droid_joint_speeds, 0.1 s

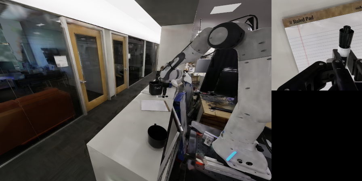R joints -18 19 -14 -123 8 144 -57, 491 -313 125, 3 -3 -100, -31 95 -4, 16. Camera 263 597 567, 49 -77 -40, -84 -55 2

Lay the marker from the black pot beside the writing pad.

[-0.22, 0.33, 0.05, 0.39, 0.26, -0.05, -0.09, 1.00]
